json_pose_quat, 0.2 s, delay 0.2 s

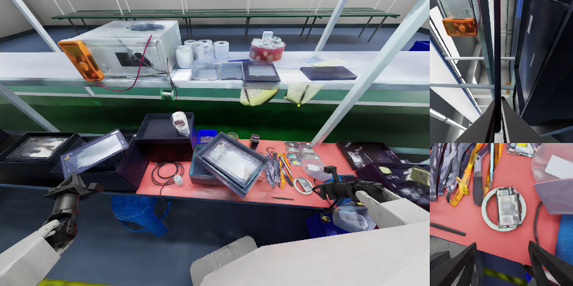R 218 -528 114, 44 -4 -90, -16 -99 -4, 64. L 597 483 292, 100 0 2, 2 0 -100, 7. Base. Head -18 50. Camera 170 39 788, 59 -21 -78, -36 -93 -1
{"right": {"position": [0.218, -0.528, 0.114], "rotation": [0.001, -0.971, 0.085, -0.225], "gripper": 0.064}, "left": {"position": [0.597, 0.483, 0.292], "rotation": [0.506, -0.496, 0.493, -0.505], "gripper": 0.007}, "base": [0.000, 0.000, 0.000], "head": [-0.314, 0.865]}

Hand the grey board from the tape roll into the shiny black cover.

{"right": {"position": [0.257, -0.549, 0.076], "rotation": [0.011, -0.978, 0.044, -0.201], "gripper": 0.065}, "left": {"position": [0.608, 0.504, 0.274], "rotation": [0.509, -0.524, 0.482, -0.484], "gripper": 0.000}}
